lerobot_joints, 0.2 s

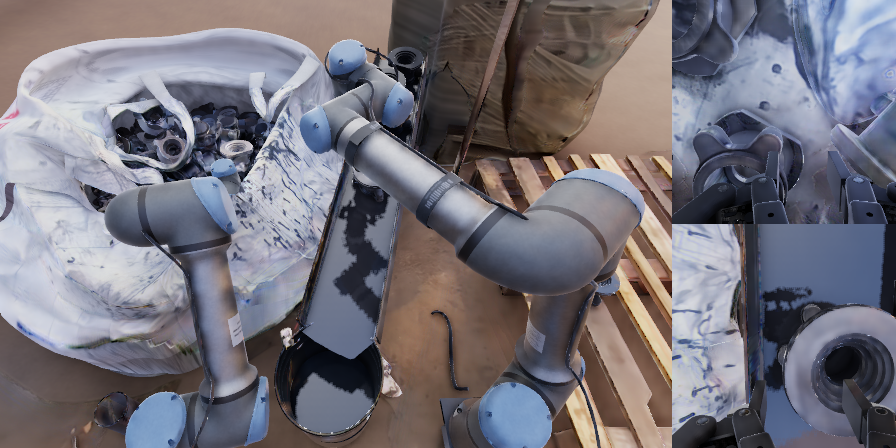R joints -50 -108 -69 -87 77 53, 623 -74 533, 22 -11 -97, -27 -96 5, 53. L joints -79 -136 -88 -48 87 -122, 701 324 121, 0 -5 -100, 74 67 -4, 35. Camera -123 -14 1148, 63 0 -78, -2 -100 -2
{"right_j1.pos": -50.3, "right_j2.pos": -108.3, "right_j3.pos": -69.0, "right_j4.pos": -86.8, "right_j5.pos": 77.1, "right_j6.pos": 53.2, "right_grip.pos": 61, "left_j1.pos": -79.4, "left_j2.pos": -135.6, "left_j3.pos": -87.8, "left_j4.pos": -47.8, "left_j5.pos": 87.0, "left_j6.pos": -122.2, "left_grip.pos": 40}

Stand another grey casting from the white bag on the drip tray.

{"right_j1.pos": -50.3, "right_j2.pos": -108.3, "right_j3.pos": -69.0, "right_j4.pos": -86.8, "right_j5.pos": 77.1, "right_j6.pos": 53.2, "right_grip.pos": 62, "left_j1.pos": -80.8, "left_j2.pos": -136.1, "left_j3.pos": -86.9, "left_j4.pos": -47.8, "left_j5.pos": 87.8, "left_j6.pos": -123.5, "left_grip.pos": 41}
